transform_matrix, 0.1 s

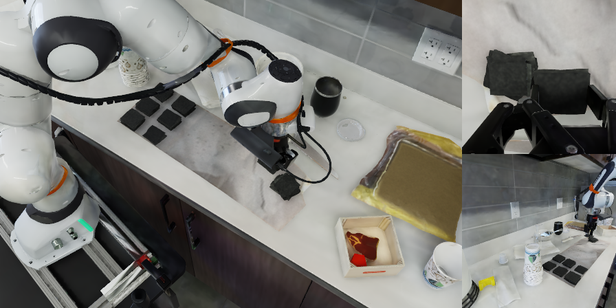R 478 -265 65, 0 2 -100, -1 100 2, 54. Camera -50 -661 1043, 39 41 -82, 72 -69 0
matrix: -1.000 -0.009 0.004 0.478 -0.009 1.000 0.015 -0.265 -0.004 0.015 -1.000 0.065; gripper: 0.054

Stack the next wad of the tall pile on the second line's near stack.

matrix: -0.993 -0.117 -0.001 0.465 -0.117 0.993 -0.004 -0.246 0.002 -0.003 -1.000 0.091; gripper: 0.013
